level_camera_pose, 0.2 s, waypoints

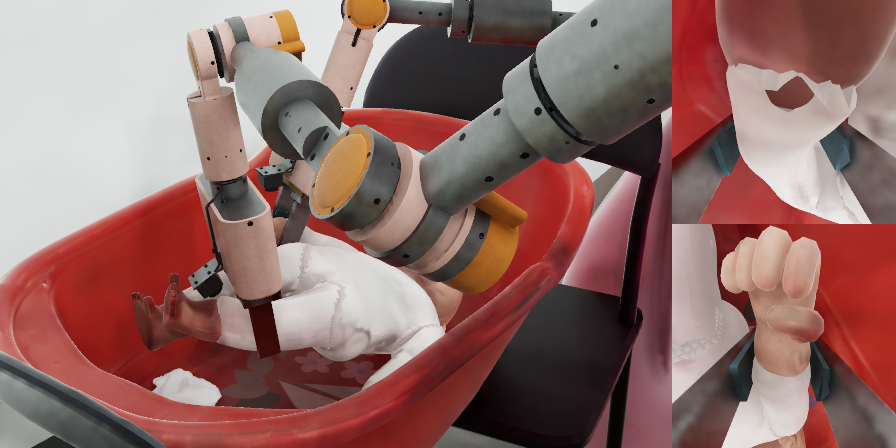R -67 458 1011, -35 92 -17, -42 0 91, 32. L -79 479 830, 14 99 4, -32 1 95, 53. Camera 621, 0 40 92, 100 0 0
R483615503465592483458500591032 L480620457514599504468501595053

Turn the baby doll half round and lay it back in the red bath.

R484603504466593489473502596000 L475606460508600499478503598012
